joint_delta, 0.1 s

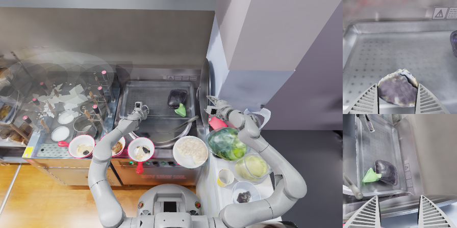R joints 21 -79 -75 -121 21 -35 41, 685 -220 432, 76 33 -57, 63 -14 76, 70. L joints -16 33 110 -60 -113 17 21, 845 210 140, 76 -6 -65, -8 -100 1, 66. Camera -94 25 1429, 57 -2 -82, -1 -100 2

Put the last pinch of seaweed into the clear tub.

R500500500500500500500501 L506501456473539522506499
